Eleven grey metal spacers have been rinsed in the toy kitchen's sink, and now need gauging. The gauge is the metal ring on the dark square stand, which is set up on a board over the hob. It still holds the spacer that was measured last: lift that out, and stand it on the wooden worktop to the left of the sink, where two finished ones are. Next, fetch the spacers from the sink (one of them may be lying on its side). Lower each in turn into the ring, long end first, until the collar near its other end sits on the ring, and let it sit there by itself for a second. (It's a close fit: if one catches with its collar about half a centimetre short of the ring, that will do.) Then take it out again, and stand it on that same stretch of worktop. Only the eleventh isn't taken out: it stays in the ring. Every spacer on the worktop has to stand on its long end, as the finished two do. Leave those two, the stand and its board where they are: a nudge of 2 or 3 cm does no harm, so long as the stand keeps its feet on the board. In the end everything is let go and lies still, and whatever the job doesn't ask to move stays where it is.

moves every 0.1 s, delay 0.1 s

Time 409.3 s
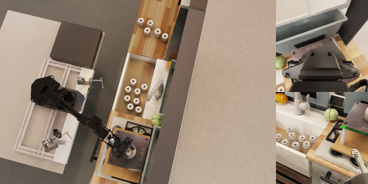C578 R489760243551576459561501579029

R499517503502500503490
R499518503502500503490
R498521504502500503490
R497524504502499504490
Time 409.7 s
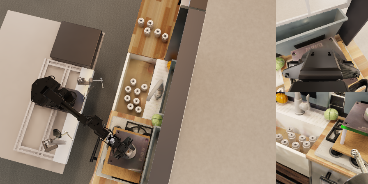C578 R489762242553574458561501579029

R497524504502499504490
R497520504502500503490
R497514503501500503490
R497513504502499504490
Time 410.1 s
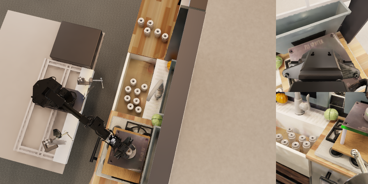C578 R489766242553574459561500579029

R496511504502499504490
R497511504502500504490
R497511503502500504490
R496511503502499504490
R497510503501499503490
R498508503501500503490
R498508502502500503490
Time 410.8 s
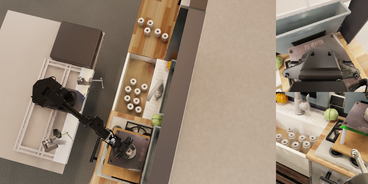C578 R489766243553574458561501579029

R498507502
R498506502
R499505502
R499504502
R499504501
R499504501
R499503501
R499503501
R499502501
hold
R500502500
R500502500
R499502501
R499502501
R499501501500500500522
R500502500500500500522
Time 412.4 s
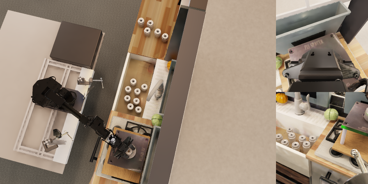C578 R489766243552574458562501579031

R499502501500500501518
R506492498498500496500
R505493498498500497500
R505493497498500497500
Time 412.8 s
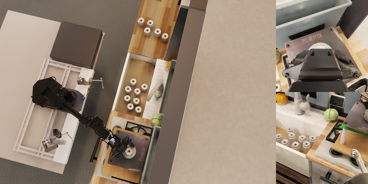C578 R487769243549578460562502579049

R505493498498500496500
R506490496498501495500
R508488495498501495500
R507490495498501496500
R507491496499501496500
R506492497499501496500
R506492497499501496500
R506491497498501496500
